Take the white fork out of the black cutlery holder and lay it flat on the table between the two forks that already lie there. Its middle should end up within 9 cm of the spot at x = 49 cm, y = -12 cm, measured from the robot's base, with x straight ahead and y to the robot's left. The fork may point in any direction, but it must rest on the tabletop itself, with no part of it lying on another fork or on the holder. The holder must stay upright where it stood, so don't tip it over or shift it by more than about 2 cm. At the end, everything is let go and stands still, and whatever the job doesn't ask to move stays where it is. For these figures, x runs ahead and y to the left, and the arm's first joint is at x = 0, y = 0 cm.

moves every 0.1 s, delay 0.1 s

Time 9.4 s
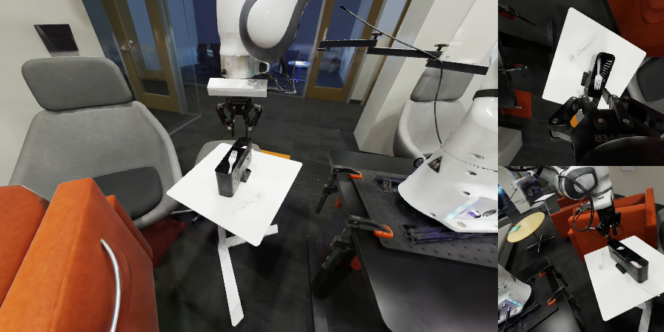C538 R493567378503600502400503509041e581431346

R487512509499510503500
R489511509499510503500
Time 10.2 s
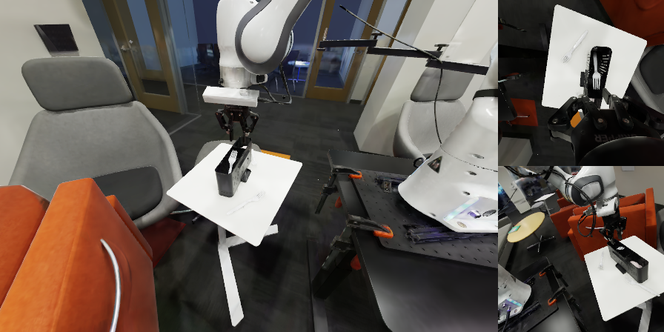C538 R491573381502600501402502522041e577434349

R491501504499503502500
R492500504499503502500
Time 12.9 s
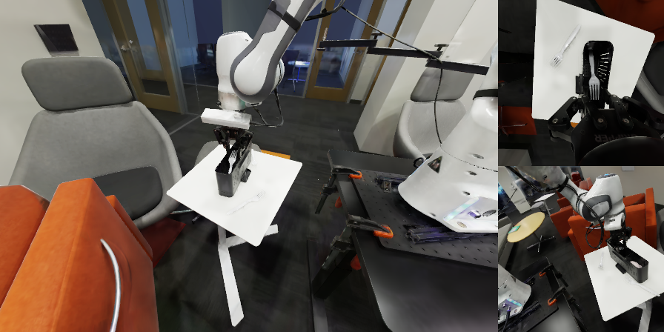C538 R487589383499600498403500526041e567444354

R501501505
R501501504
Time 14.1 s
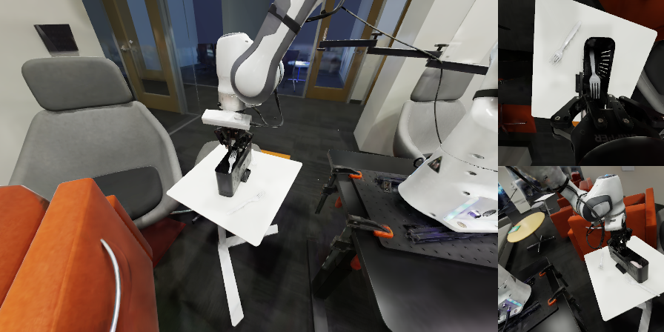C538 R488590384500600500403500525025e567444354

R499498500500500500480
R499498500500500500480
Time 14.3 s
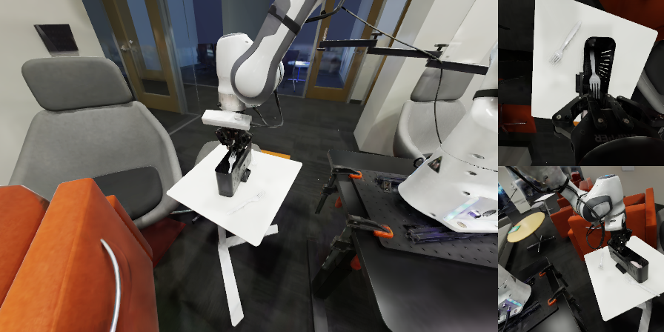C538 R487590384500600500403500525021e567444354

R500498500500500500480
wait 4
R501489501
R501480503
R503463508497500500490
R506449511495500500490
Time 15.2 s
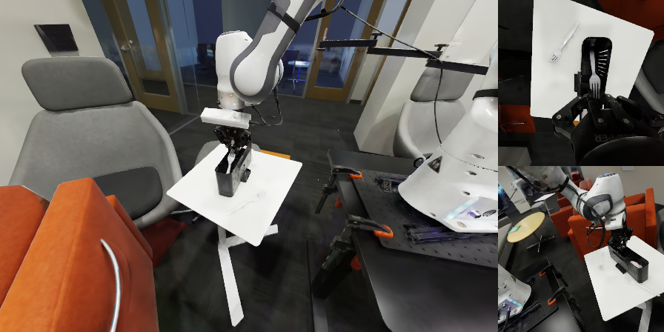C538 R486588385499600500403499526021e568443354

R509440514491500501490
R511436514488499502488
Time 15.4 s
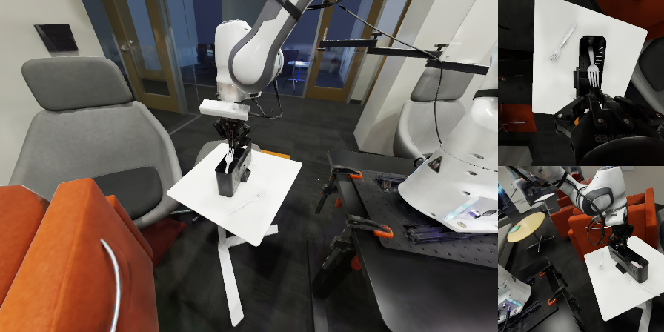C538 R486582387499600500404499527009e570441354

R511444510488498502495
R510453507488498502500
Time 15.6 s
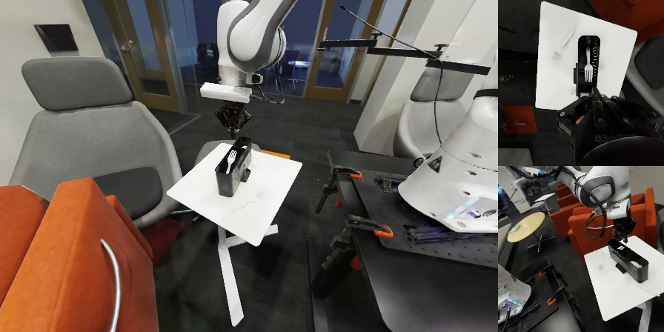C538 R487573391497600495404499528001e575437354

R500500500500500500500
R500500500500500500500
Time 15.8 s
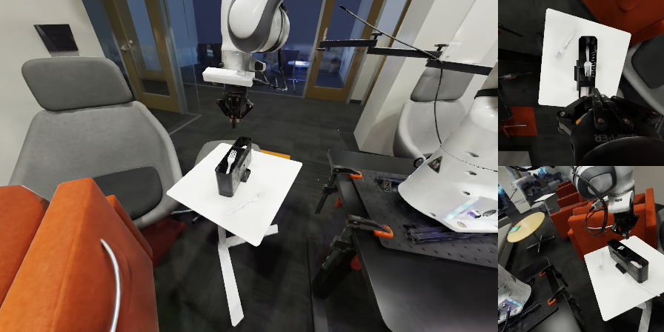C538 R488566394496600493404498528001e578435354

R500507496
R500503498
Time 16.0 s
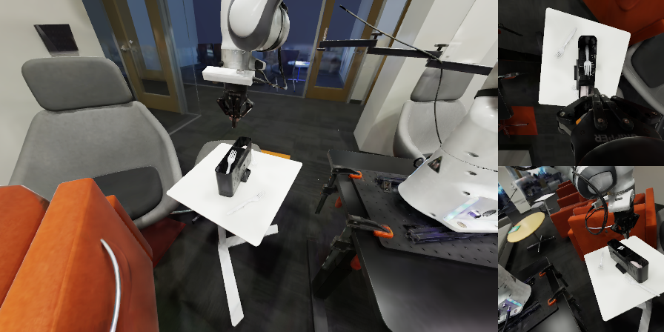C538 R488566393497600493404499528001e578435354

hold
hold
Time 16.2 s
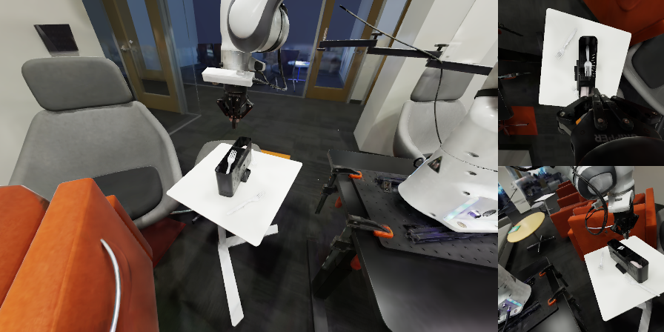C538 R488567393497600493404499528001e578435354

R499511490501500500540
R498522480503499499540
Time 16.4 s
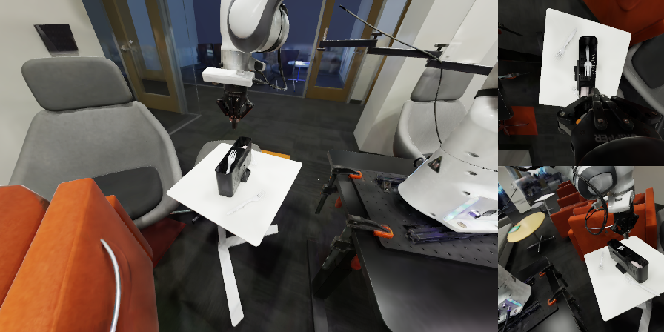C538 R488567393497600493404499528002e578435354

R499523479503499499537
R500532478504499499528
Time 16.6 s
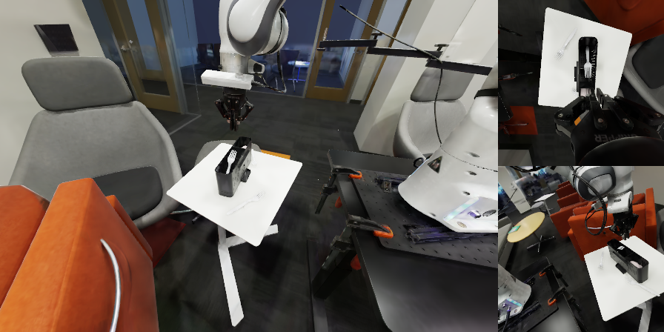C538 R487569391497600494404499528016e577436354

R502534483504499499520
R503533487504500499511
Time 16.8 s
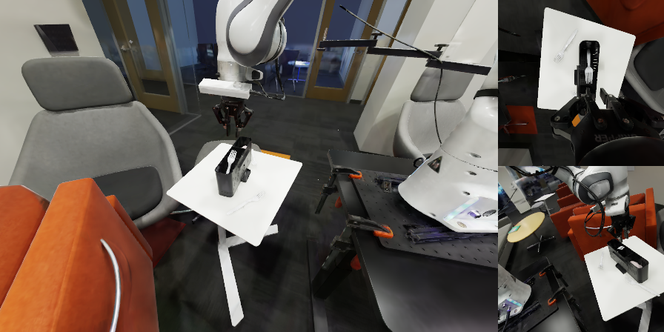C538 R486573387498600496404499527033e575437353

R503531491
R503527495
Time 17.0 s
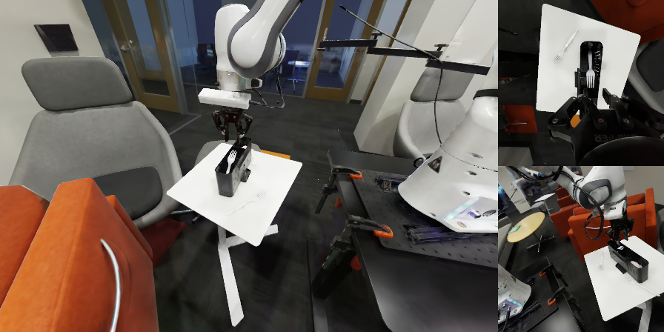C538 R486578385499600498404499527041e572439353

R503523497
R503519499501500500500
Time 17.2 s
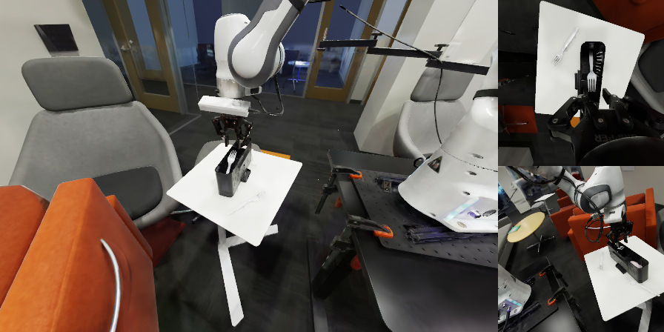C538 R486582384499600498404500527041e570440353

R502515499
R501511499
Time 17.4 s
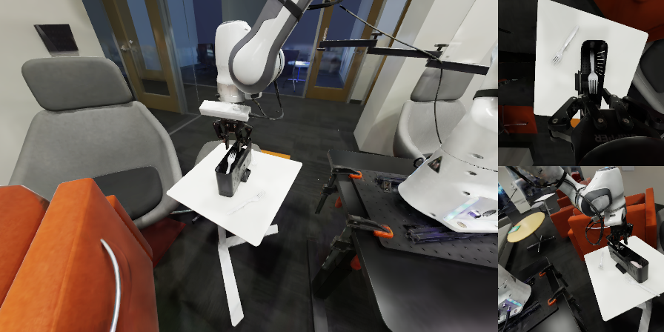C538 R487585384499600499404500527041e569442354

R501510499
R500510499
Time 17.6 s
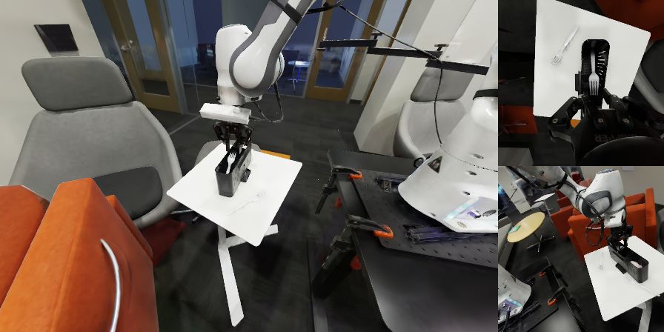C538 R487586384499600499404500527041e569442354

R500511500
R500511500
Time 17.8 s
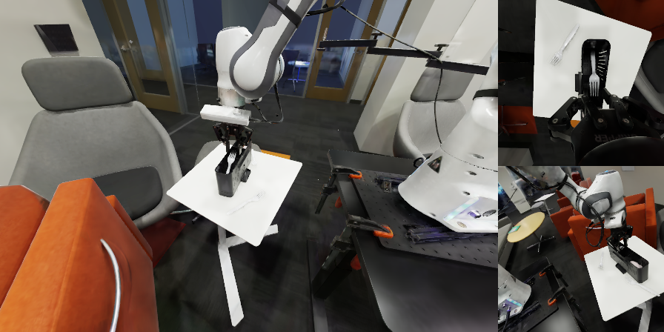C538 R487587384499600499404500527041e568443354

R500509500
R499506500
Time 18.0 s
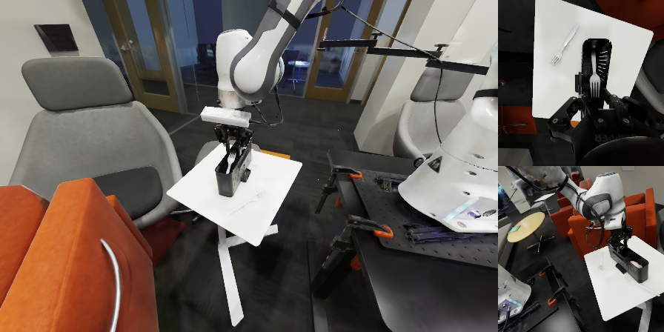C538 R487588384499600499404500527041e568443354

R499504500
R499503501
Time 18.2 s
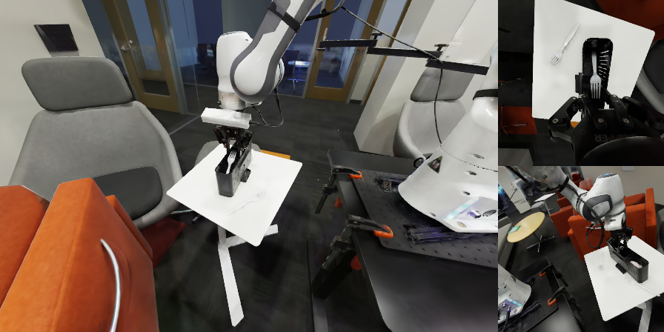C538 R487589384499600499404500527041e567444354

R499502501
R499502501
R499502500
R499502500
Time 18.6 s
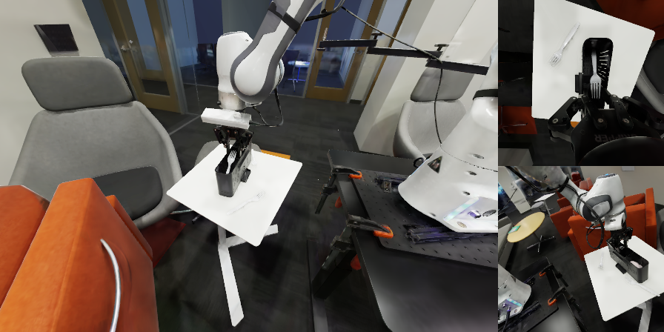C538 R487589384499600499404500527041e567444354

R499502500
hold
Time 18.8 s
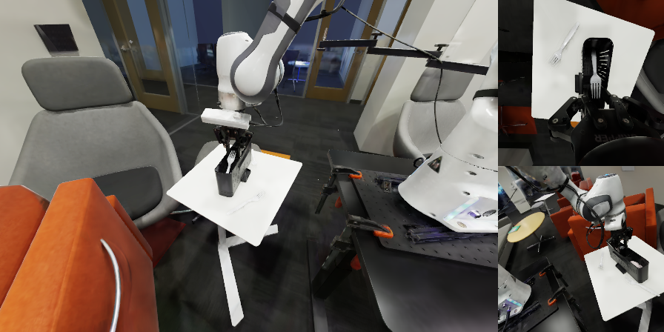C538 R487589384499600499404499527041e567444354

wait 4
R500502500500500499460
R500502500500500499460
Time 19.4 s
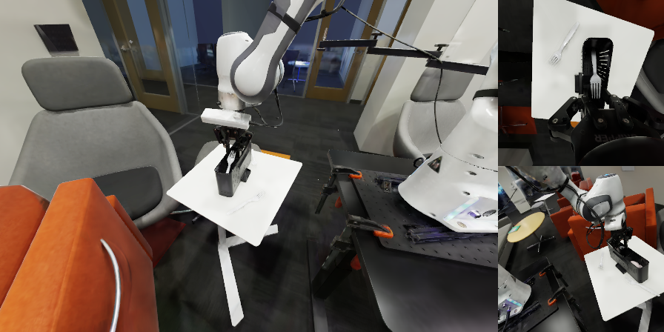C538 R487589384499600499404499527039e567444354

R500501500500500499463
R500499500500500500472
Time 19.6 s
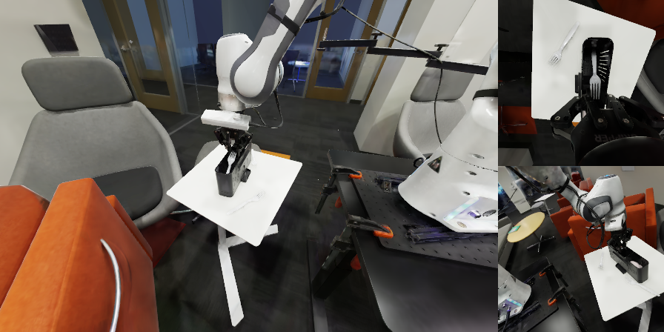C538 R487590384500600499404500527025e567444354

R500496501500500500479
R501497500500500500479
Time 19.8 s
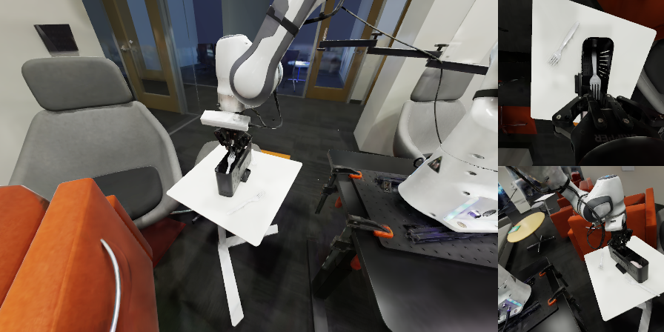C538 R486590384499600499404500527021e566445354

R501497500500500500480
R501497500
R501497500
R501497500
R502497500
R502497499
R502497499
R502498499
R502498499
R502499499
R503499499
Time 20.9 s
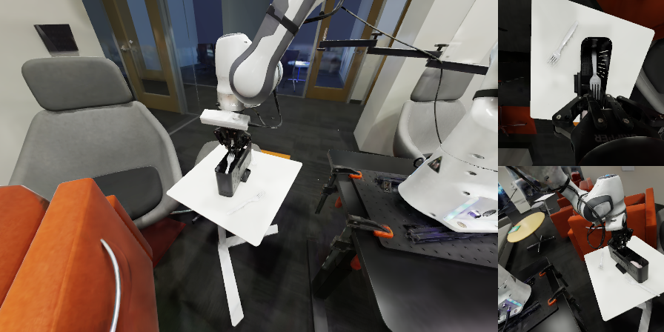C538 R486590384499600500404499527021e566445354

R503499499
R503500499
R503500499
R503500499
R503500499
R502499499
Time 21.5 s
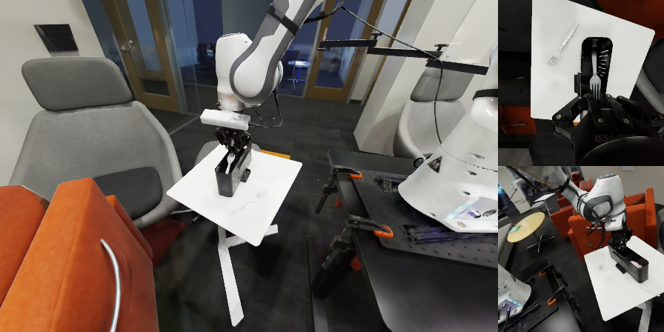C538 R487590384499600500404499527021e567444354

hold
hold
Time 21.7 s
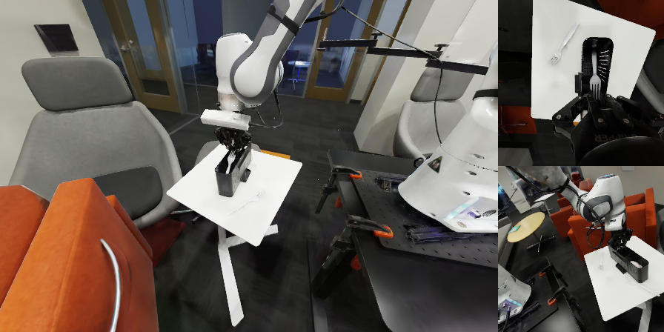C538 R487590384499600499404500527021e567444354

hold
hold
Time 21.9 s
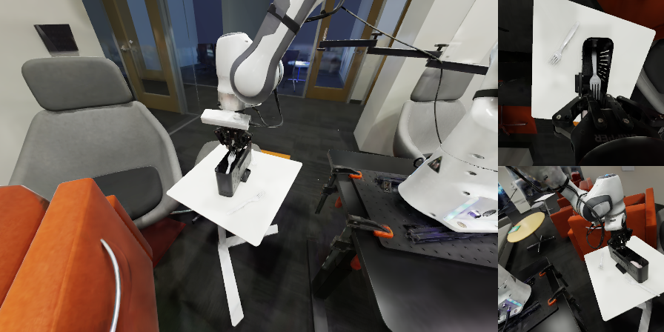C538 R487589384500600499404500527021e567444354

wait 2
R500493502
R501486503
R502476505498500501490
R504468508497500501490
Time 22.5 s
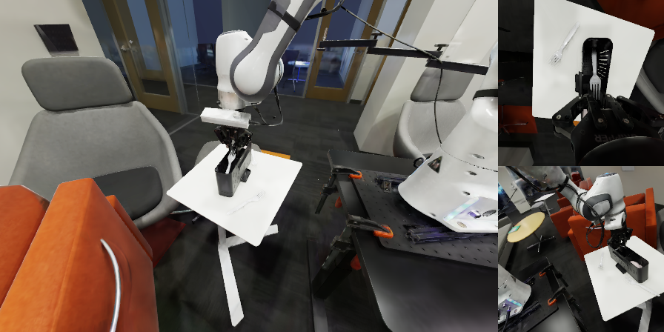C538 R487588384500600500404500527021e568443354

R506460509495499502490
R507455509493499502490
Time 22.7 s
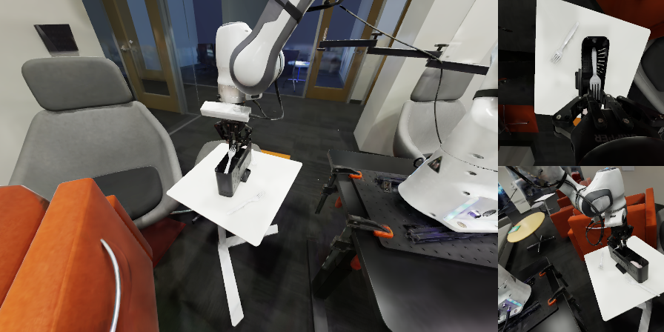C538 R487583386500600499404500528021e570441354

R507455509491499503490
R506456508491499503490
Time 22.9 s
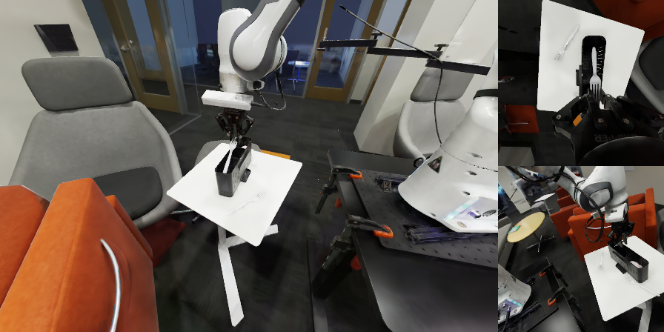C538 R489577388499600496404500528021e574438354

R505463507491498503490
R503468505491498503490
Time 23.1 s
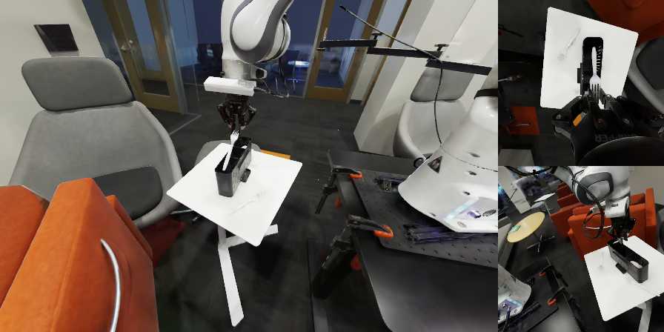C538 R490570390499600493404501528021e578435354

R500481502493498503490
R496490500495498503490
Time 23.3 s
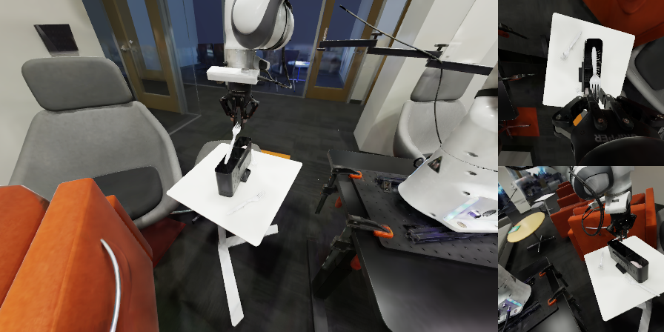C538 R492565392498599489404501528021e581433354

R494497498497498502490
R493501496497499502490
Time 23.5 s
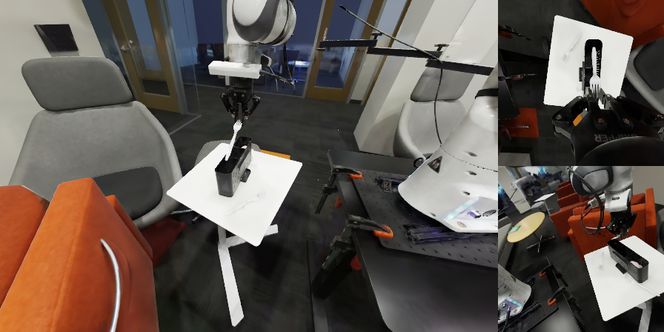C538 R492563392497599488404501528021e582432354

R493501497497499502490
R493501498498499502490
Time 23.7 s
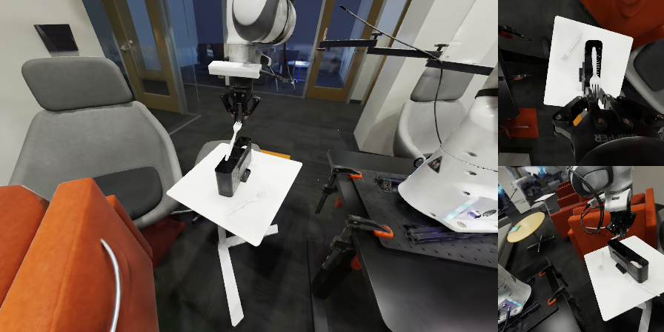C538 R492563391497599488404501528021e582432354

R495502500
R495502501
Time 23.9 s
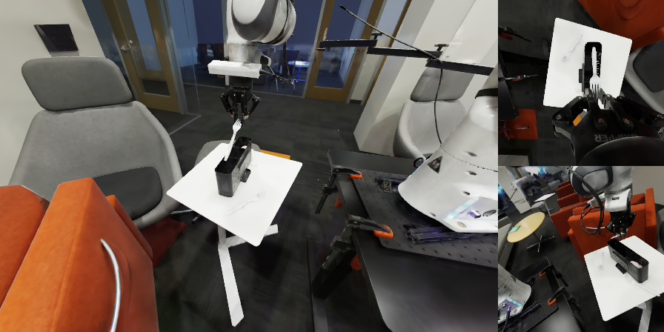C538 R492563391497599487404500527021e582432354

R496502501
R496502502
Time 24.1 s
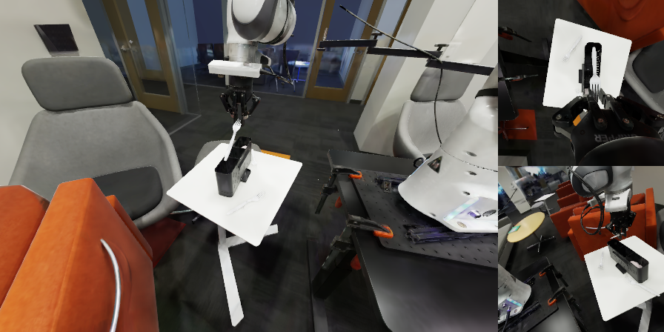C538 R491563391496599486404500527021e582432354

R496502502
R496502502
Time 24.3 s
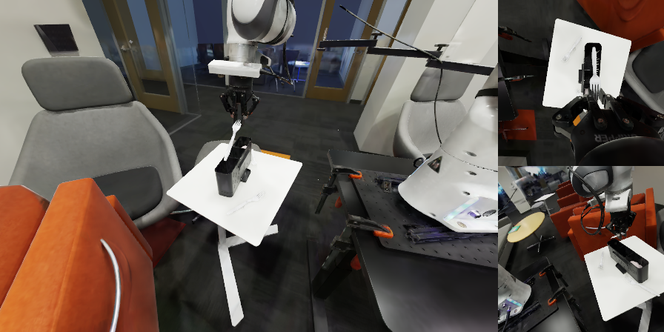C538 R491563391496599486404500527021e582433354

R497501501
hold
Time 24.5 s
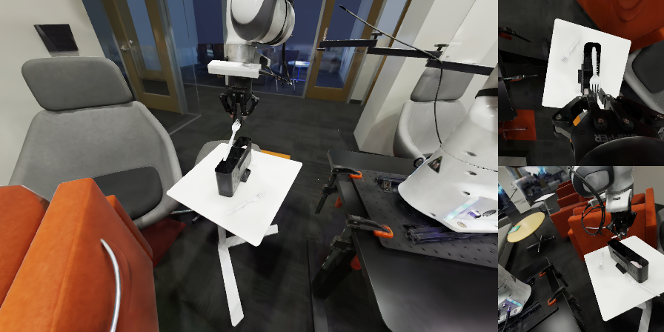C538 R491563391496599486404500527021e582433354

hold
hold
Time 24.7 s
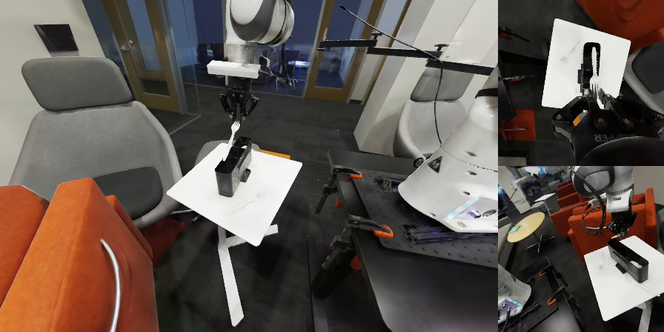C538 R490564391496599486404500527021e581433354

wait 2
R515502499496503502490
R530504498493506504490
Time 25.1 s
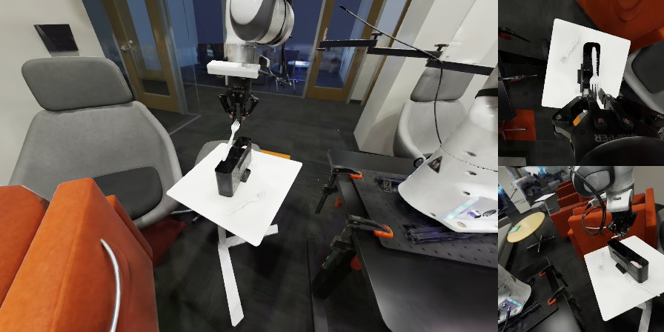C538 R490564391496599486404500527021e582433355

R536505498492507504490
R544510498492508505490
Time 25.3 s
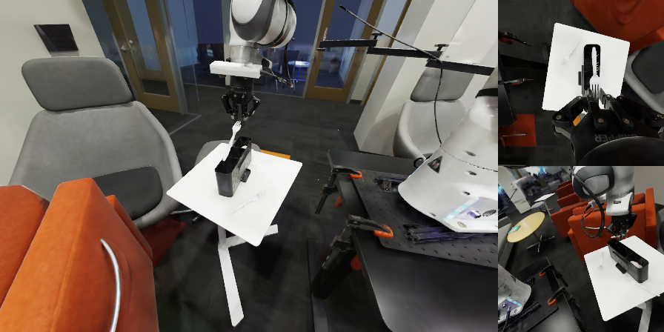C538 R493565391494598481405500530021e582433355

R546514496491509506490
R548518493491509506490
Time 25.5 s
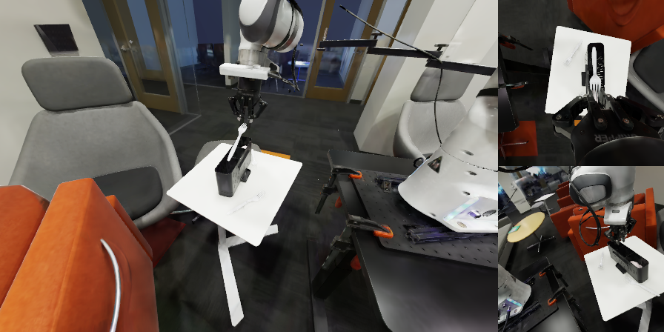C538 R498567392490597476406499534021e585432357

R539513494494507504490
R535518494494507504490
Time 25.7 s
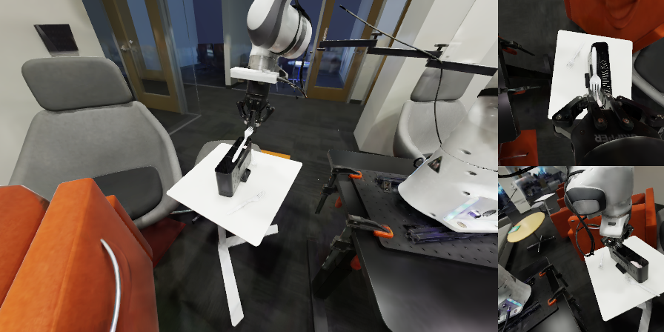C538 R504570391486595470408499539021e587432358

R531523493493508505490
R532531493491509506490
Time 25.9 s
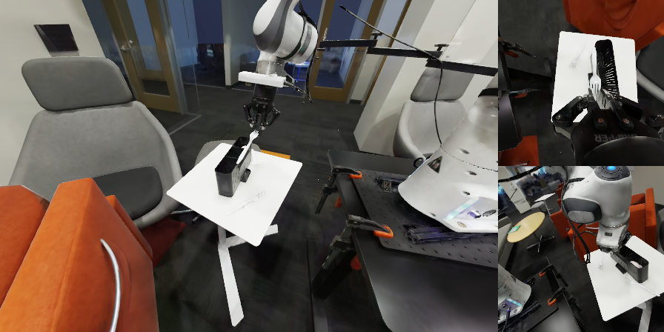C538 R508573391483593467409498542021e588432359

R527527496494507504490
R523533498493508504490
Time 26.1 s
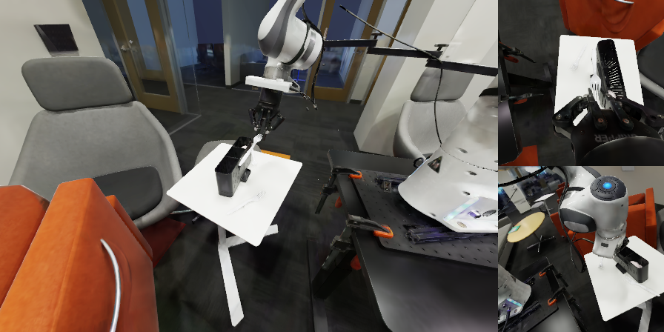C538 R512577390478590463411498546021e589432361

R518538497492509504490
R517544496491509505490
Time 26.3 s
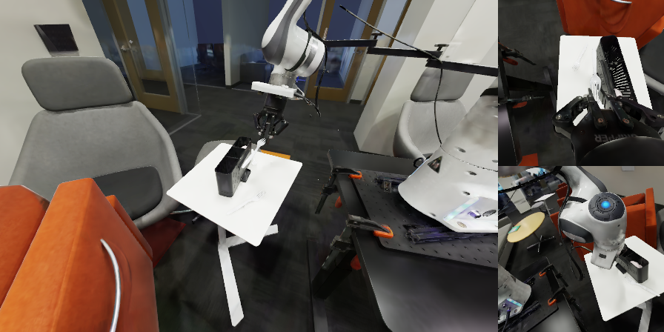C538 R514581390475588460413498550021e589434365

R515537497494507503490
R513540499493507503490
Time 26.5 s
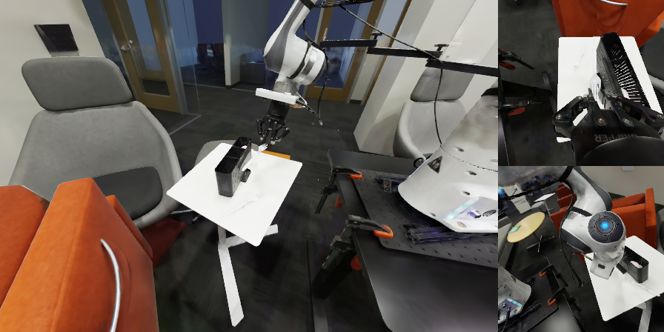C538 R517587389470585457416498554021e588437369

R509542499493507503490
R506544500492508504490
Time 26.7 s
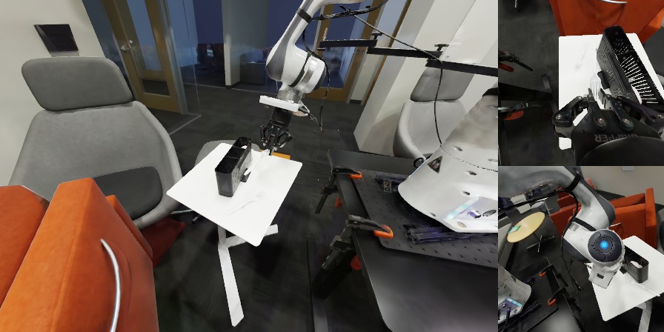C538 R519592389467583454418499557021e588440373

R504538502494507503490
R503536503497504502490
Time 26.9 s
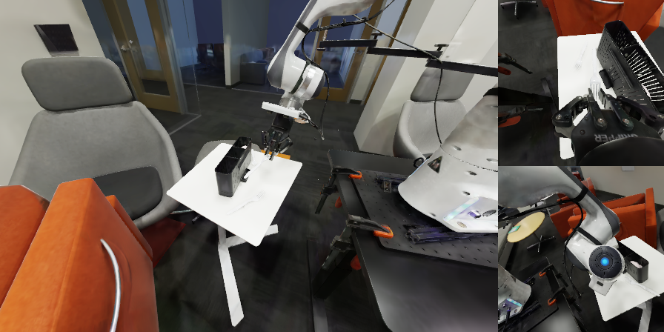C538 R520597388464580452420500560021e587444378

R501532503
R499528502
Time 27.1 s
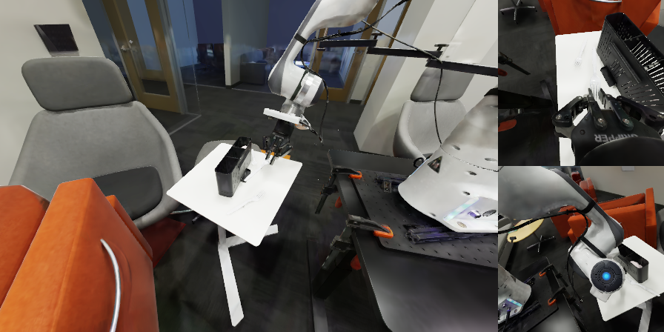C538 R521602388462578451421500561021e587449382

R499525501
R500521501
